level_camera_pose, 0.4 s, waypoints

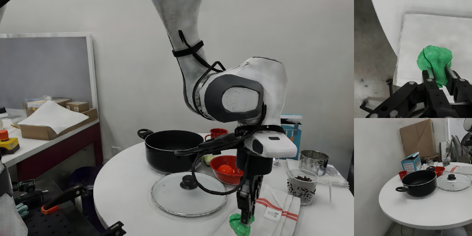R 157 350 442, -6 99 -9, 54 11 83, 20. Camera 440, 0 26 96, 100 0 0
R539588361494599491554511583020

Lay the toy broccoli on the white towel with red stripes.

R542594360494599491553510584000
